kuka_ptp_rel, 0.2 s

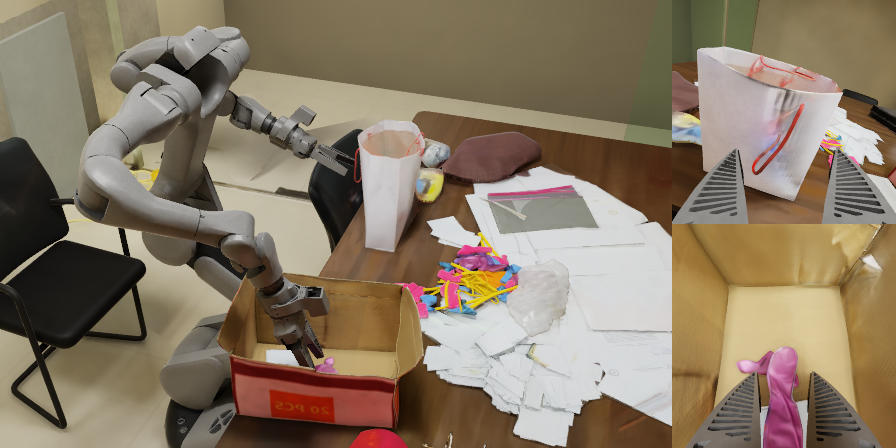R joints 77 -88 -173 -118 99 -42 -21, 443 -349 58, 35 10 -93, 26 -97 0, 66. L joints 159 -18 -8 -166 -19 13 -16, 298 266 215, 93 2 -36, 14 -94 30, 119. Camera 902 -1456 1265, -29 77 -56, 94 35 0

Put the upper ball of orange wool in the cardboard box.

R: PTP_REL {A1 3.66, A2 0.01, A3 -1.27, A4 0.55, A5 1.15, A6 -2.56, A7 0.74}
R: GRIP(67.3)
